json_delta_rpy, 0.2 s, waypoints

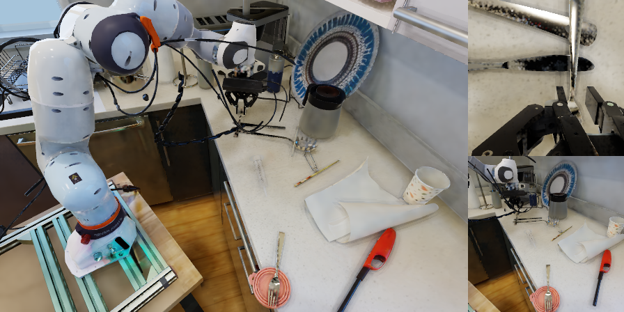R 632 65 56, -2 -1 -100, -63 78 1, 27. Camera 38 -571 658, 46 53 -71, 75 -66 0

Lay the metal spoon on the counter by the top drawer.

{"arm": {"position": {"x": -1.9, "y": 0.3, "z": -15.4}, "rotation": {"roll": 0.1, "pitch": -1.2, "yaw": 0.0}, "grip": 0.32}}
